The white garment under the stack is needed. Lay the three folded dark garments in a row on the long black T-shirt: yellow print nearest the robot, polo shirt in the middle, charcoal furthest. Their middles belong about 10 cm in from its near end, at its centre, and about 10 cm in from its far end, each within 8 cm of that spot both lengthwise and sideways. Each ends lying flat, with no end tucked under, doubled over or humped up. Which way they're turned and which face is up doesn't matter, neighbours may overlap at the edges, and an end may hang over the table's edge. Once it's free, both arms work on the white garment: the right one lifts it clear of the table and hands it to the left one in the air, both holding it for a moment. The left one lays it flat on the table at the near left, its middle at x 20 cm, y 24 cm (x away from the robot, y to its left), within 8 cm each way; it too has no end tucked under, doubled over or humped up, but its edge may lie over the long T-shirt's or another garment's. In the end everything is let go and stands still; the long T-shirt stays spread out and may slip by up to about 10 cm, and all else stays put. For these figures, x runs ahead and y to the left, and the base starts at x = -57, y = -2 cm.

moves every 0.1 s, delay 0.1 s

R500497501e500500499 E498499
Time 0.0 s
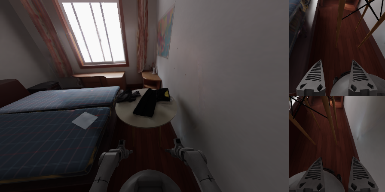C533 R559719344497588547600503501119e551611229 L449719343500589546600500501119e437611229 E500533

R501489504502500500500e500499495
R502477508505501500500e500498489
R504466510508501500500e500497483
R505455511509501500500e501496479
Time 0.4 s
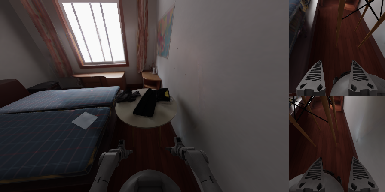C533 R560713347497586551600503501119e551610226 L449719343500589546600500501119e437611229 E500533

R506445513511501500500e501495477
R507436511512501500500e501494474
R507428508513501500500e501492471
R506421505514501500500e501491470
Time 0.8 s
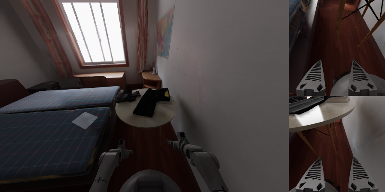C533 R562689353498576565600502500119e551608218 L449719343500589546600500501119e437611229 E500533

R506418502514501500500e501489469
R506416498514500499500e501488471
R505416495513500499500e501488472
R505419492512500499500e501488474
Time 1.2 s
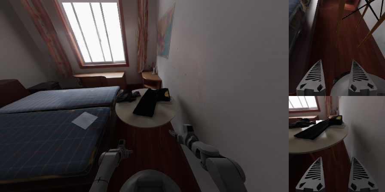C533 R564654355499561579600502500119e551604206 L449719343500589546600500501119e437611229 E500533

R504425490511500499500e501488477
R501434489510500499500e501488479
R499445490508500499500e501490483
R500458492506500500500e501493488
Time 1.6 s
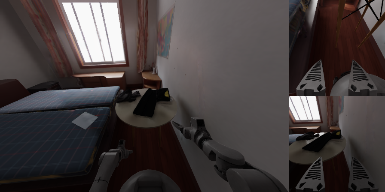C533 R565625352500548588600500500119e552600198 L449719343500589546600500501119e437611229 E500533

R499475494503499500500e500495493
R500492496e500498496
R502499498
R502501499
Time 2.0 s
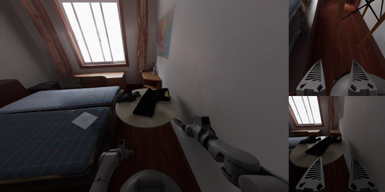C533 R564616351499544590600500501119e552599195 L449719343500589546600500501119e437611229 E500533

R502501499
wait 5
L499497502501499498500e498499497
L497486506505498494500e493497488
L494467513511497490500e486494476
L488446518517497486500e480489465
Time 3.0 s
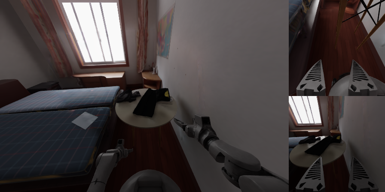C533 R565616350499544590600500501119e552599195 L448714345504586551600493503119e435610225 E500533

L484422522521498484500e476484457
L483398521525500485500e473478454
L490376518528503486500e472472452
L499362508529507488500e472467454
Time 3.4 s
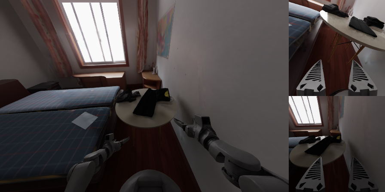C533 R565616350499544590600500501119e552599195 L443679355520562575595470499119e426603210 E500533

L511358498528510490500e474465458
L523365488525512492500e477465464
L530383481521513494500e480468472
L529411480516511495500e485474480
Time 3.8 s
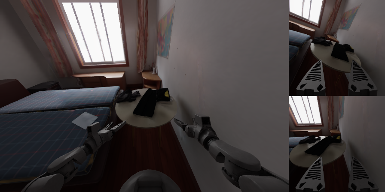C533 R565616350499544590600500501119e552599195 L448623355538526589588462473119e417591195 E500533

L520447485509507497500e491483488
L509479493503503499500e496493495
L503495498
hold
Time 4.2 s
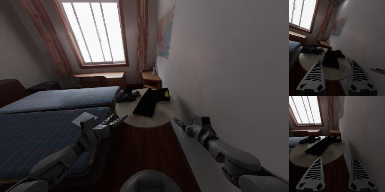C533 R565616350499544590600500501119e552599196 L454604350546515587584463462119e413585190 E500533

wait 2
B505500499
B510500499
B515501500
B519501500
B521501500
B522501500
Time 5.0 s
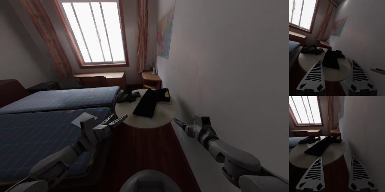C532 R563612350500544590600500500119e549595195 L452600350547515587584462461119e410581190 E500533

B522501500
B522501500
B522501500
B522502500
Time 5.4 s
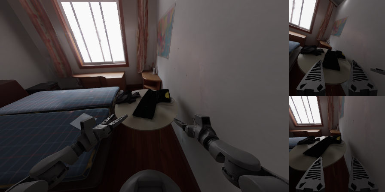C532 R566612348500544590600500501119e553595193 L455600348547515587584462461119e414581188 E500533

B522502500
B522502500
B522502500
B522502500
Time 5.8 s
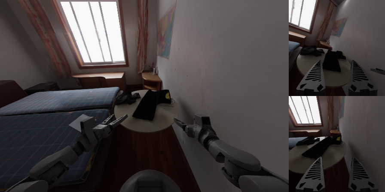C533 R567614350500544590600500501119e553597195 L456602350547515587584462461119e415583190 E500533

B523502500
B523502500
B523502500
B522502500
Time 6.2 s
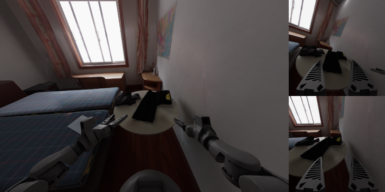C532 R566611353499544590600500501119e553594198 L455599353546515587584462462119e415580193 E500533

B522502500
B522502500
B522502500
B522502500
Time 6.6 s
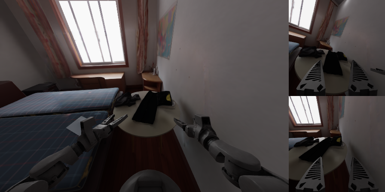C532 R570614357499544590600500501119e557596202 L459601356546515588584462462119e419582195 E500533

B522501500
B522501500
B522501500
B522502500
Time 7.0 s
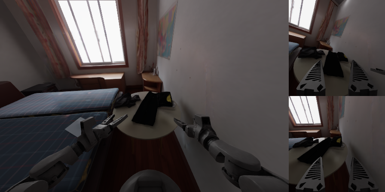C533 R566617351500545590600500500119e552599196 L455604351547515587584462461119e414585191 E500533

B522502500
B522502500
B522502500
B522502500
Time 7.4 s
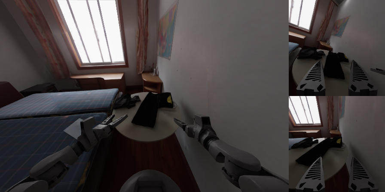C533 R571615356499545590600500501119e559597201 L460603355546515588585462462119e420584195 E500533

B522502500
B522502500
B522502500
B522502500
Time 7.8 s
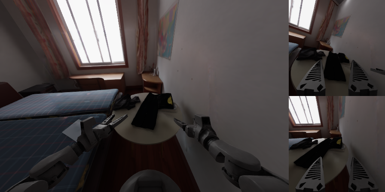C533 R567620351500545590600500500119e554603196 L456608351547515587584462461119e415589191 E500533

B522502500
B522502500
B522502500
B522502500
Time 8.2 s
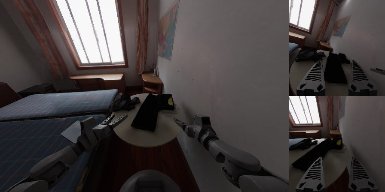C532 R568612349499545590600500501119e555594194 L457599349546515587584462461119e416580189 E500533

B522502500
B522502500
B522502500
B522502500
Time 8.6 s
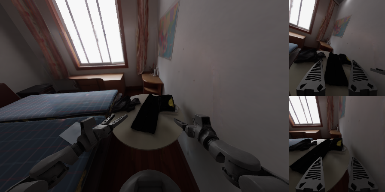C532 R567612353499545590600500502119e555594198 L456599352546515588585462462119e416580191 E500533

B522501500
B523501500
B523501500
B523502500
